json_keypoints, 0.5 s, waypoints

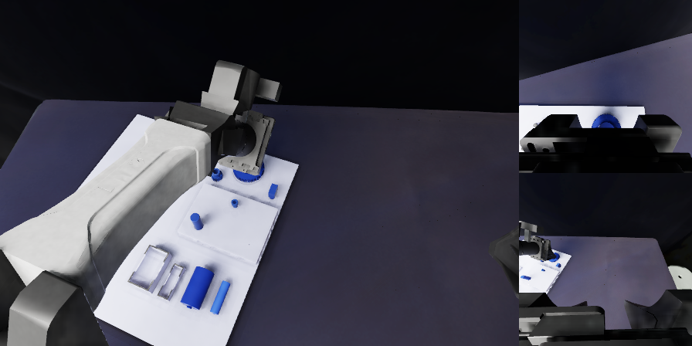R 332 -245 233, 74 2 -68, 2 -100 0, 73. L 558 65 32, 56 -18 -80, -32 -95 -1, 31. Camera 225 9 538, 53 5 -85, 5 -100 -3
{"right": {"points": [244.1, -246.8, 314.2, 331.4, -198.1, 233.0, 333.6, -291.4, 233.1]}, "left": {"points": [489.9, 87.0, 128.6, 549.5, 40.9, 31.9, 565.7, 88.9, 32.2]}}

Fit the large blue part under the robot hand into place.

{"right": {"points": [244.1, -246.7, 314.2, 331.4, -198.1, 233.0, 333.5, -291.4, 233.0]}, "left": {"points": [485.3, 89.0, 153.1, 550.1, 46.6, 59.3, 562.7, 84.2, 59.5]}}
